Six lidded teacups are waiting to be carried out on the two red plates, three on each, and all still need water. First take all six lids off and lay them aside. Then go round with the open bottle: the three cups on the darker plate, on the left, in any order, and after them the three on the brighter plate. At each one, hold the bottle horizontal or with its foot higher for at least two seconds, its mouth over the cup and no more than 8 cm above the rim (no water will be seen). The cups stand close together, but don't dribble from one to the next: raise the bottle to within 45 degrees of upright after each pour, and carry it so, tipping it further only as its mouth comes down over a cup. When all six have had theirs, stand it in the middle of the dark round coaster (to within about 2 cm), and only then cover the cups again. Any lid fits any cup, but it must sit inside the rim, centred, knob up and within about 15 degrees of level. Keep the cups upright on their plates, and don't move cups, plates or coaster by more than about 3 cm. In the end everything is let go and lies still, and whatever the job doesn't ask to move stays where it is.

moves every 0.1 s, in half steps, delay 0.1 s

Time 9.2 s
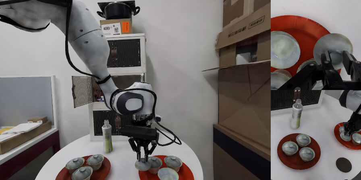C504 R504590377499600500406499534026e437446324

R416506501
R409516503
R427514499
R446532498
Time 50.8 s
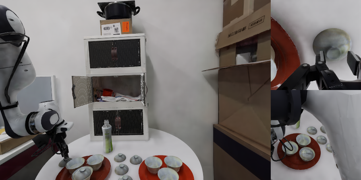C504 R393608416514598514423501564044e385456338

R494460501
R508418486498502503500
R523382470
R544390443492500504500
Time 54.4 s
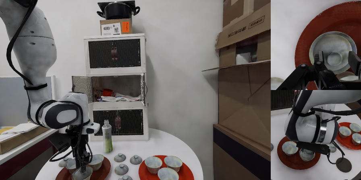C504 R436598376500600499425501566045e413437320

R503504502
hold
hold
hold
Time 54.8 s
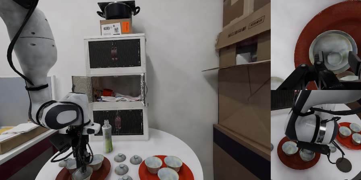C504 R436598376500600499424501565045e413438321

hold
hold
R498498499500500500460
R498498499500500500460
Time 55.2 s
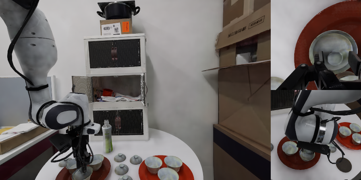C504 R436598376500600499424501565044e413438321

R498498499500500500460
R498498499500500500468
R498498499500500500474
R498498499500500500474
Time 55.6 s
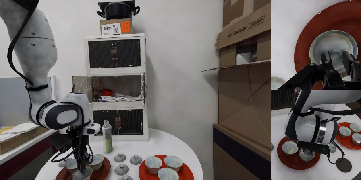C504 R436598376500600499424501565026e413438321

R498472499500500500474
R498446499
R474430508500514500490
R443420512498532503490
R413436514499546504490
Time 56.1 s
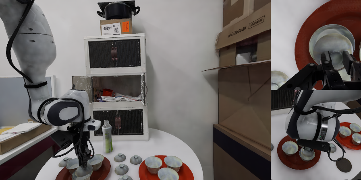C504 R436594378502600501426501567026e412436318

R399458513498552503490
R424478500496540502490
R430490499493540502490
R432494503494546501490
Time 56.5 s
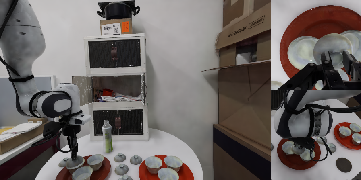C504 R423588383500600502442498581026e409433313

R449494501494538501490
R437494509494540501490
R429494516494546501490
R446494514494538501490
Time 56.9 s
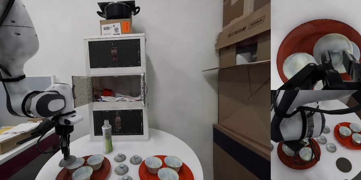C504 R414587384500600502459498591026e406433312

R435498518494540501490
R430502522493546499490
R445504516493538499490
R435504518493542499490
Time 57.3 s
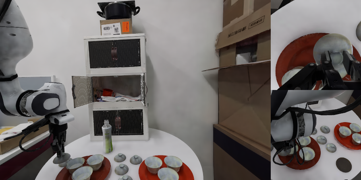C504 R405586388499600503477497597026e402434313

R430506522493548499490
R420518524493554499490
R415532528493554499490
R433536521493544499490
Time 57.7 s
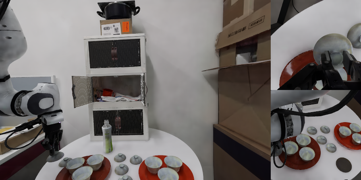C504 R394587391499600503499497600026e398435315

R453560515493532499490
R473578509494522498490
R483596509495518496490
R490582510497514498490
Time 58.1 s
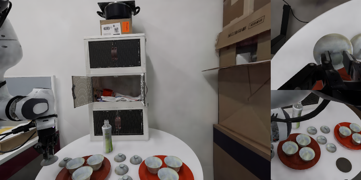C504 R386594393499600501513500599026e391440321

R496582512498510499490
R499578512498508499490
R501560508
R502544504
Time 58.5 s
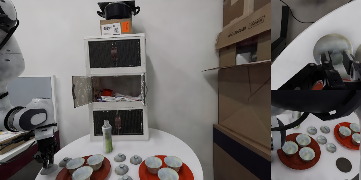C504 R385605393500600500518500598026e388446329

R500524503500502500520
R499510504500500500520
R499502504502500501520
R499500504500500503512
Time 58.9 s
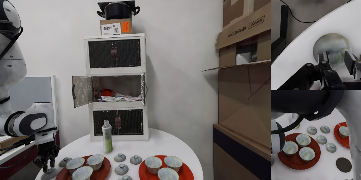C504 R386609393500600500519500598037e387450333

R499476502
R502452501
R512408501501502506500
R524370498500504510500
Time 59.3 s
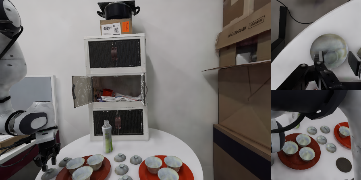C504 R386607395500600501519499598045e388448331

R553364490500512523500
R578372484502516534500
R595406482504520541500
R599436483507520543500
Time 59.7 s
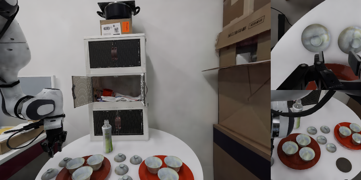C504 R393591399490599505526498596045e396440323

R571462484506516535500
R560476488506514535500
R554482496507514536500
R540484501508512532500
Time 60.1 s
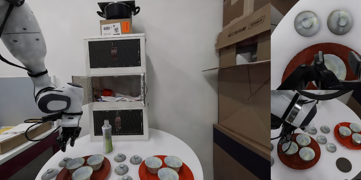C504 R409586398473596512537499593045e408436318

R551482512512514534500
R558480522515516537500
R547482521511514531500
R558484527514516534500
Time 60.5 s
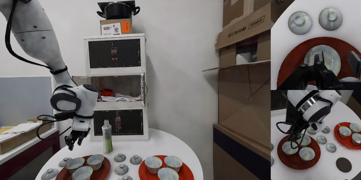C504 R418584399461590521545499589045e414436318

R564488532516518535500
R554494529512514530500
R563496533514516531540
R567496537517516533540
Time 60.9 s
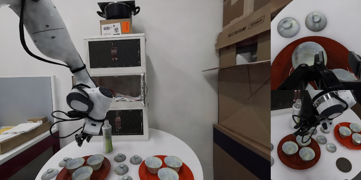C504 R428581403451581532553499585046e420438319

R554496534515514529540
R563496536517516531531
R567496541520518533522
R555496537516514528513
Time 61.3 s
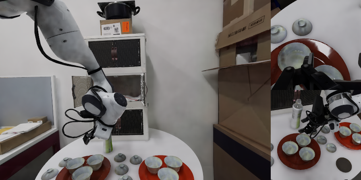C504 R437580408444570544561499579078e427441323

R564496542519516527505
R567496544521516529500
R557496541519514527500
R555500537519512525500
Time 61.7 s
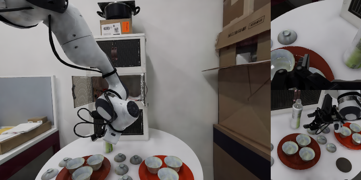C504 R447578413440557556568499573087e434445326

R550500534516512522500
R542500530515510519500
R535500527514508518500
R526500522511506516500
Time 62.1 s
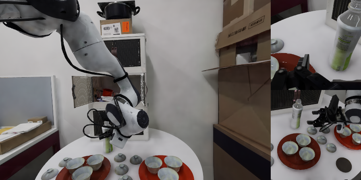C504 R456577418440546566574499568087e440450328

R521500519509504515500
R515500517507502513500
R512500514506502512500
R510500513506502512500
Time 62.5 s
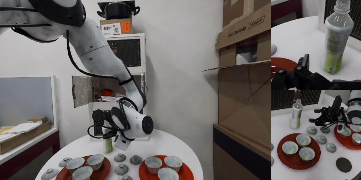C504 R460577421441540570576499565087e443454330

R509500512507502511500
R507500511507502511500
R502502507504500508500
R499502504501500508500
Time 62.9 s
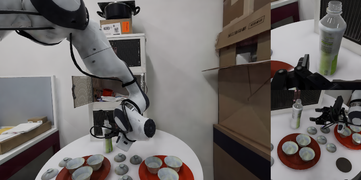C504 R462577422441537572577499563087e445455330

R496502502499498507500
R492500501499498507500
R493500499499498507500
R493500499499498507500
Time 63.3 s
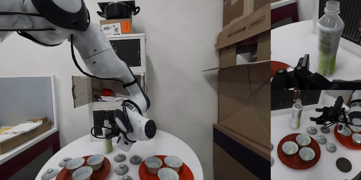C504 R463577423441536573578499563087e446456331

R494502498501498506500
hold
hold
hold
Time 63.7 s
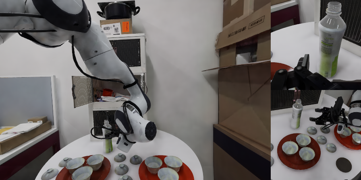C504 R462577423440534573577500564087e446457331

hold
hold
hold
hold
hold
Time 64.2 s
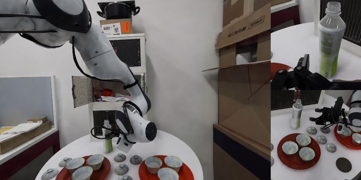C504 R462577423440534573577500564087e446457331

R489506514
R480512530
R464522550
R456536567
R456544570
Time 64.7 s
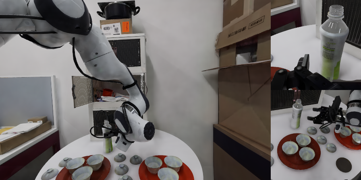C504 R458577426438532572576501565087e446458332

R453550575495504496500
R451552576495504496500
R466544560494504495500
R476538550495504494500
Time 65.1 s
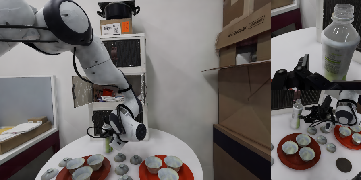C504 R450582436438531572576502565087e445462337

R485534542496506495500
R495526529496506495500
R501524518496506495500
R504520511496504495500
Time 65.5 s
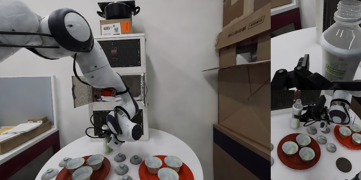C504 R446584441438532572576502565087e444465340

R505518509496504495500
R505516506496504495460
R504516505496504495460
R501514506496504495460
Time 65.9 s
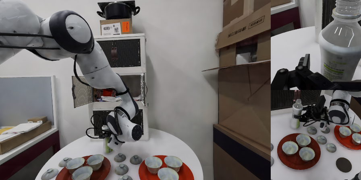C504 R447585442438532572576502565080e444466341

R499510504498502496460
R499506502500502497460
R501502498500500497460
R502478497500500497460
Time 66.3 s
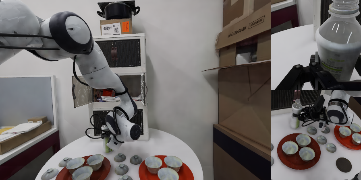C504 R447587443440534572577502564056e443466341

R504452495500500497460
R498408486498498499460
R491364475496496499490
R474370445487492500490
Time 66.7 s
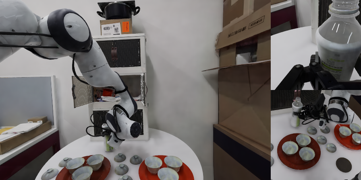C504 R448582444440534573577501563056e442464340

R459390415480488500490
R448418394477486500490
R452448405482488501490
R452468402482488501490
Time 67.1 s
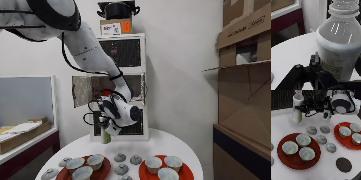C504 R444568438437539568574504567056e437452332

R451480396479486501490
R446484387476484499490
R455482405480486500490
R455478405478486498490
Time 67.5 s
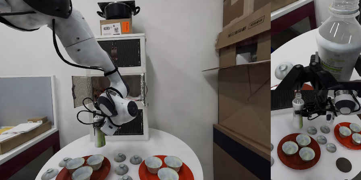C504 R439568426434545560570511570056e434446327

R453476401478484498490
R449478390477484497490
R457476406481486498490
R456476403480486497490
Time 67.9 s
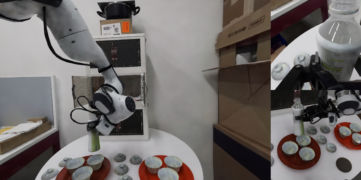C504 R434567415430551550566517574056e431442322

R455476397478486496490
R452478389476484494490
R458476404481486495490
R457476401479486494490
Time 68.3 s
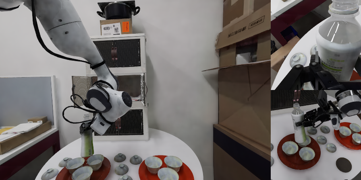C504 R429567404428557540561523576056e428438316

R458478397476486494490
R456480387472484494490
R464480409479488494490
R472492412472490491490
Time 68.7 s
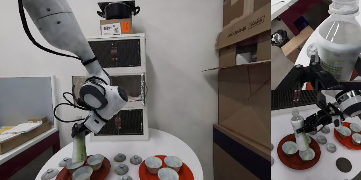C504 R424566392428563529556530577056e425434310

R479504413463492486490
R488520417454494485490
R495528428449496484490
R499530439448496482490
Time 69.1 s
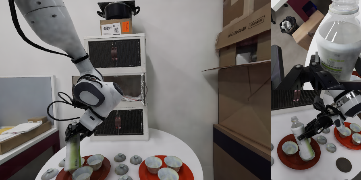C504 R422569383431571514556540572056e422432307

R504534445446498481490
R505536454445498480490
R509538462443498482490
R510538467443498482490
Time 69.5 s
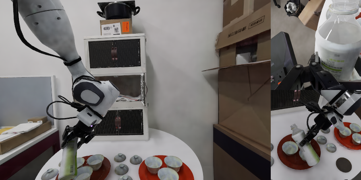C504 R422574376438578495561552560056e422433309

R509538469442496483490
R507534468441496485490
R506530469440496486490
R506526472440498486490
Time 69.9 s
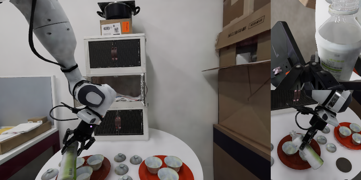C504 R423580373447581474567559546056e422437317

R510522475443498486490
R512516479453498489490
R513512480457496490490
R513508480459496491490
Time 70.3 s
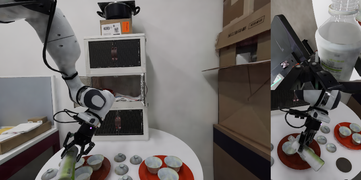C504 R423584371452576457572562531056e421443327

R512506479456496491490
R511500483466496494490
R511500483466496494490
R511498483466496494490
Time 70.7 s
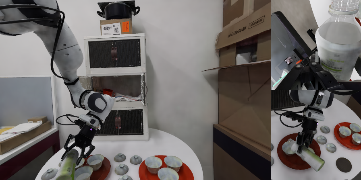C504 R423587371456571446575563521056e421448334

R512494481472496496490
R512490484480496497490
R512486481486496499490
R513482480487496500490
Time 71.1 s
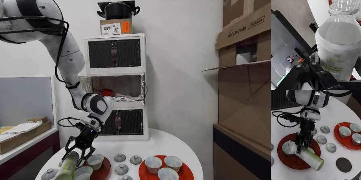C504 R423589372457568440576563516056e421452338

R512480479489496501490
R510480477489496501490
R506484482492496501490
R504490488
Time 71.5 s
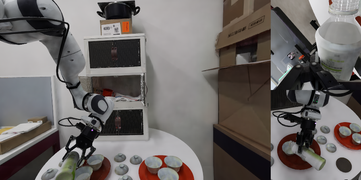C504 R424588370458566437576563515056e421453339

R501494493
R500498497
hold
hold
